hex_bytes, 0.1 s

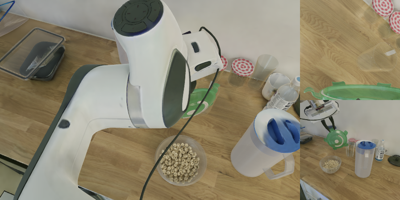R 82 507 349, 31 91 27, 91 -36 19, 33. Camera 806, 0 84 54, 100 0 0

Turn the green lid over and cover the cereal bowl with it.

73C8727F685F7B86A2FFF
